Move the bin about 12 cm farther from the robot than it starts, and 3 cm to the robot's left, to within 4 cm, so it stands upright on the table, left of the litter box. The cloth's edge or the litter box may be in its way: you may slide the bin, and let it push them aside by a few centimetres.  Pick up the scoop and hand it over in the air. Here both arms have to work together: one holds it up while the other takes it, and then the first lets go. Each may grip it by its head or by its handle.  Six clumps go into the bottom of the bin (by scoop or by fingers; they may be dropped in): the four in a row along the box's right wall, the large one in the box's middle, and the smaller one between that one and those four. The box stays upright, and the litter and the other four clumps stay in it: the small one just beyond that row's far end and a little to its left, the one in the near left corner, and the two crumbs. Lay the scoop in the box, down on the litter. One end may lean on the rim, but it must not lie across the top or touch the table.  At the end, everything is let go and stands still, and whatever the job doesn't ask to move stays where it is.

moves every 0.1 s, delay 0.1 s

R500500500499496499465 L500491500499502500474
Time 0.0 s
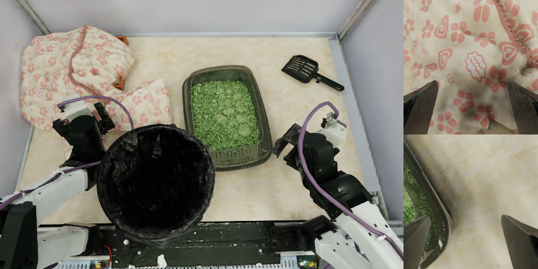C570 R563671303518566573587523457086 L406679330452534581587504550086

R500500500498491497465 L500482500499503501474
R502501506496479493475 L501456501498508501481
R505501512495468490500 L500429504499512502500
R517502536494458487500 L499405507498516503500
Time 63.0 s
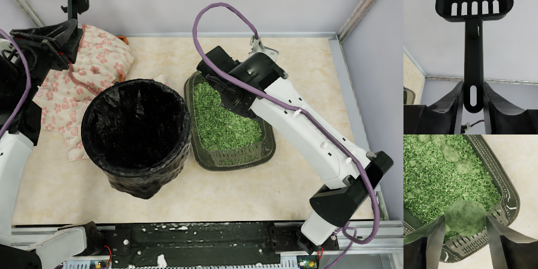C570 R524642324528578556594491466048 L429604352525502597494400503022

R443403508528445508490
R430405497527447510490
R417421482525456512490
R412436471523465513490
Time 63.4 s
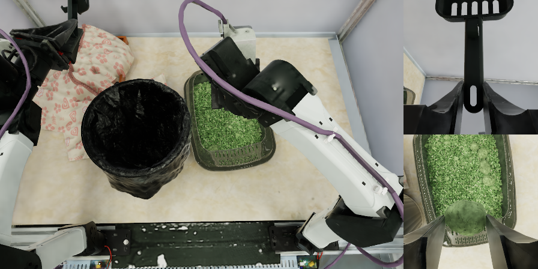C570 R512628322499572569599493510048 L429604352525502597494400503022

R414454464519476514490
R416463463517484515490
R419468468516490516490
R421471471515494516490
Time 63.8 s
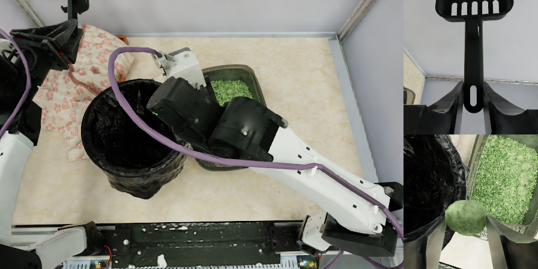C570 R487625305476568569591490541048 L429604352525502597494400503022

R431468477513497518490
R440464482512500520490
R458461491510502520490
R471459498509504520490
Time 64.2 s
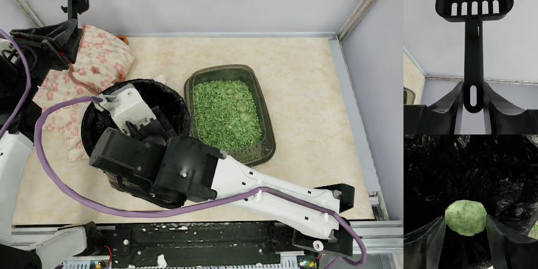C570 R468629292469565569585487551048 L429604352525502597494400503022

R483458504508505519520
R489459507507505518520
R492460508506504518519
R492462507506504517500
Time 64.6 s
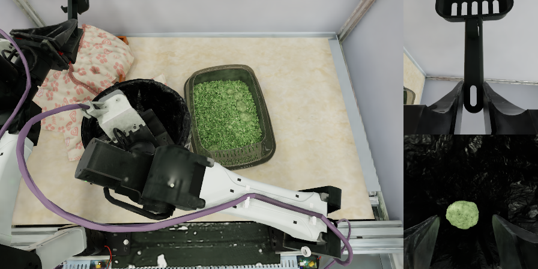C570 R464628291468563571586488550065 L429604352525502597494400503022

R492463507506504517500
R492462507506504517500
R491463506505503517500
R491466505505502516500
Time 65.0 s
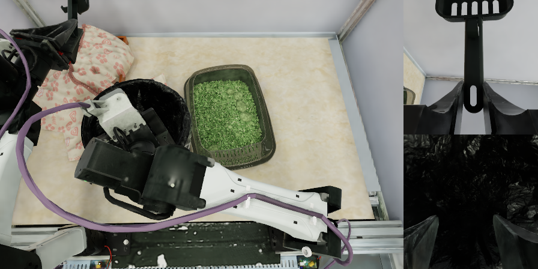C570 R464627292468561572587489548066 L429604352525502597494400503022

R493471503504501513500
R495478502503501510500
R496488501502500506500
R496497500
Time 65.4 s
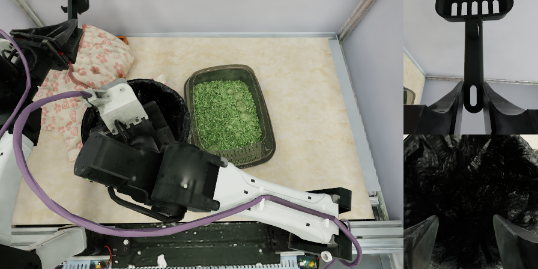C570 R462618293462553575589498546066 L429604352525502597494400503022

R497503499
R499507499
R500508499499499497500
R500508499499499497500
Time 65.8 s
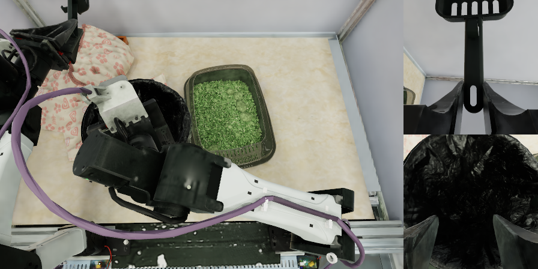C570 R462617293461552576589500546066 L429604352525502597494400503022

R500507499499499497500
R500507499499499497500
R500507499499499497500
R500507499499499497500
R500506499499499497500
R500506499
R500506499
R499505499
R499504500
R499504500
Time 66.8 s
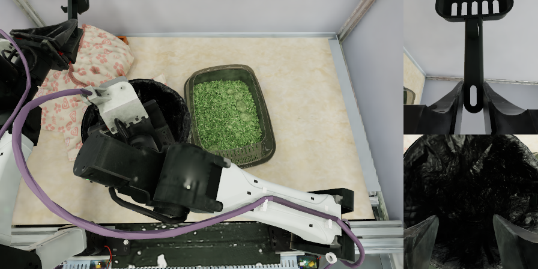C570 R462618293461553575589499546066 L429604352525502597494400503022

R498503500
R498503500
R499502501
hold
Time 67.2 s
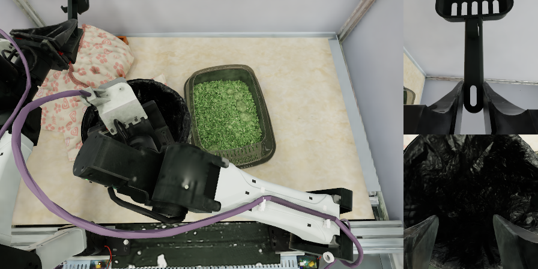C570 R462619293461554575588498547066 L429604352525502597494400503022

R500498500
R501497500
R501497501
R508497506500501501476
R516496511500502501477
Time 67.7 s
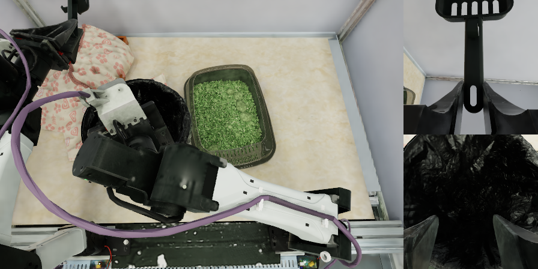C570 R462620293462554575588498547063 L429604352525502597494400503022

R538495525500503500483
R557485539501504502500
R575474552503506505500
R580466557504506508500
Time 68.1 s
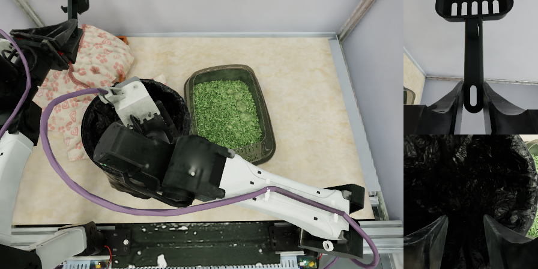C570 R476624301469559574589491544044 L429604352525502597494400503022

R577470556505505507500
R573479554504503505500
R566499556504505501500
R561513557504507499500
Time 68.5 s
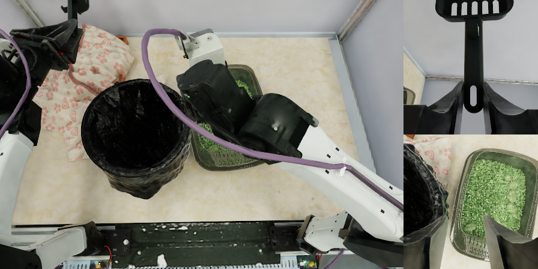C570 R499619318475557578593494535044 L429604352525502597494400503022

R549533556505511498500
R539545556506515497500
R529554554508518497500
R524557556511522496500
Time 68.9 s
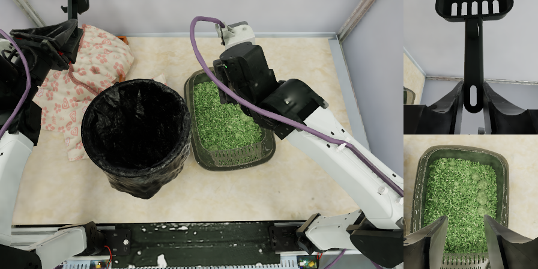C570 R517634334490560579597487523044 L429604352525502597494400503022

R524562559512525495500
R526565559512527495500
R522556547512522498500
R518546535512518501500
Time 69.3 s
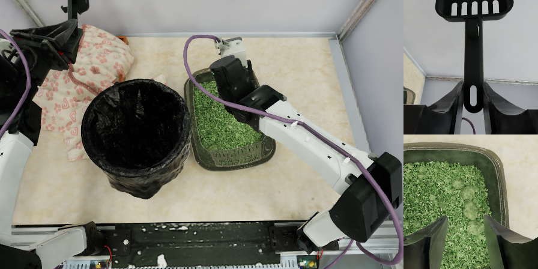C570 R522659347510559580597476505044 L429604352525502597494400503022

R511527521512512504500
R506513517511509505500
R504501514510507505500
R504495512509506505500
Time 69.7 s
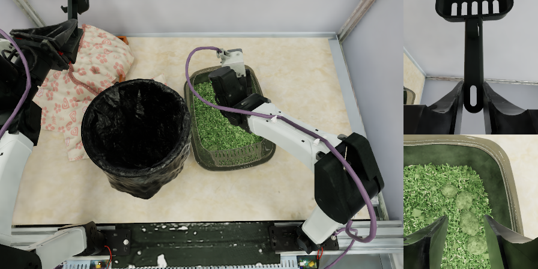C570 R525671352518555582597475496044 L429604352525502597494400503022

R505496508507506503500
R506497506505505503500
R507497506504505502500
R507497505504505502500
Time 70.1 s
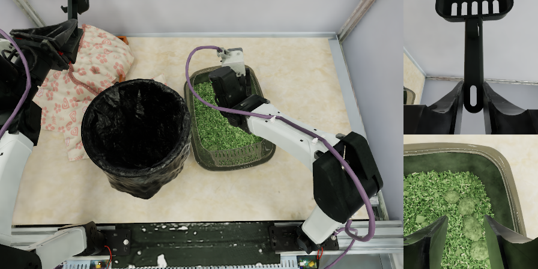C570 R525671353517553583597476495044 L429604352525502597494400503022

R506498504503504502500
R504499503502503501500
R503499502
R502500501
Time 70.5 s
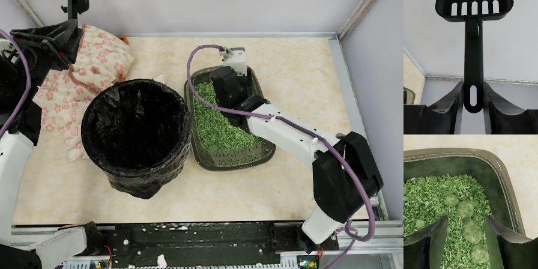C570 R525670354519551584597478491044 L429604352525502597494400503022

hold
hold
hold
R501508498501501500500
R503514496502501500500
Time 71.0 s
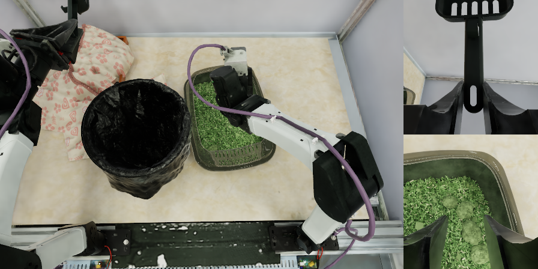C570 R526670355520550584597478490044 L429604352525502597494400503022

R506526493503502500500
R507533492504502500500
R507534494505501501500
R508533497505501502500
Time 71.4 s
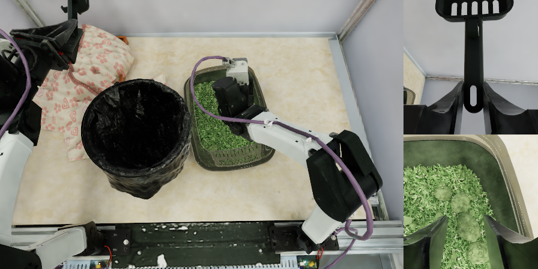C570 R529681351522550584596476488044 L429604352525502597494400503022

R506526500505500503500
R505521502505500503500
R502514503504499502500
R500511502504499502500
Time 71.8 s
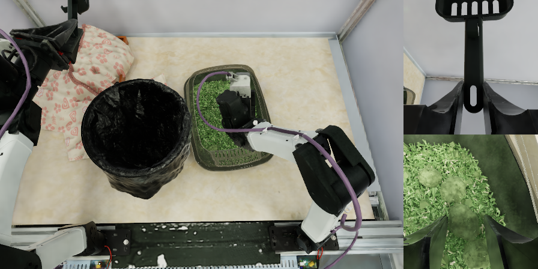C570 R532690349523548584597478487044 L429604352525502597494400503022

R498507501
R499507500
R499507499498498499500
R499507498497498498500
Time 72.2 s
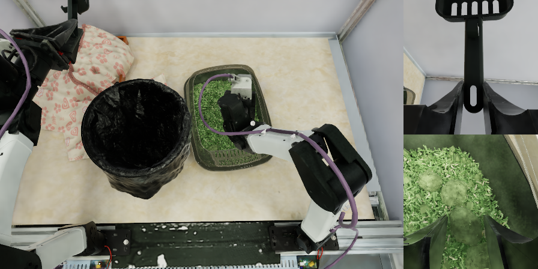C570 R532691350522545587597481485044 L429604352525502597494400503022

R500507497497497498500
R500507497497497498500
R500507497497498498500
R499507497497498498500
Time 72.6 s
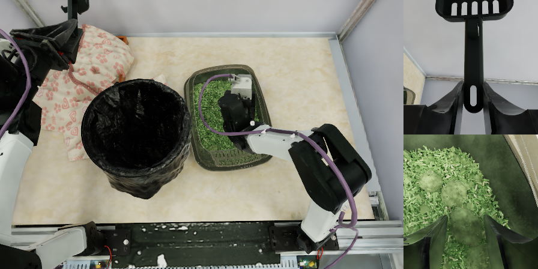C570 R532691350522544587597481485044 L429604352525502597494400503022

R500506497497498498500
R500506497497498498500
R500506497497498499500
R500506497497498499500
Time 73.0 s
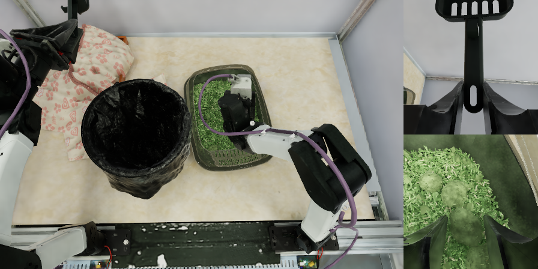C570 R532691351522544587597481485044 L429604352525502597494400503022

R500506497497499499500
R500506497497499499460
R501505497497499499460
R502505497498500499470
